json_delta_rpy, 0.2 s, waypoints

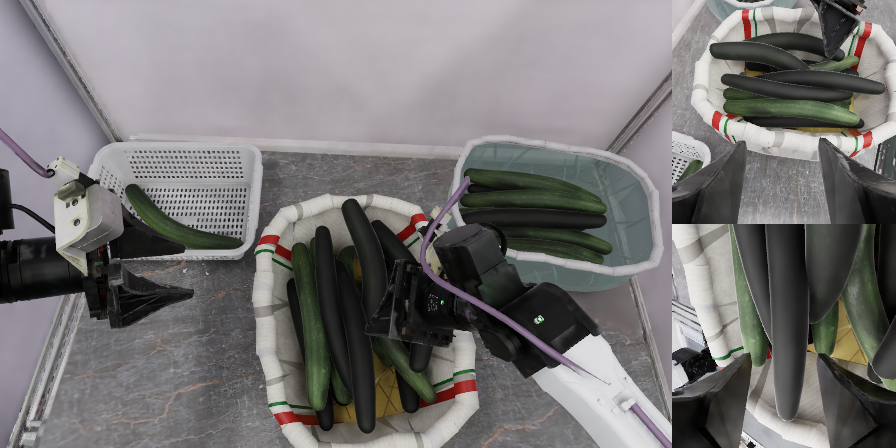R 264 -58 241, 32 54 -78, 2 -82 -57, 49. L 279 190 414, 29 -90 -32, -95 -31 2, 53. Camera 70 20 888, 49 -1 -87, 0 -100 1

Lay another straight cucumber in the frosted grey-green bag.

{"right": {"position": {"x": -3.9, "y": 0.0, "z": -1.0}, "rotation": {"roll": 0.1, "pitch": 0.8, "yaw": 0.0}, "grip": 0.56}, "left": {"position": {"x": 0.1, "y": 0.0, "z": 0.0}, "rotation": {"roll": 0.0, "pitch": 0.1, "yaw": 0.0}}}
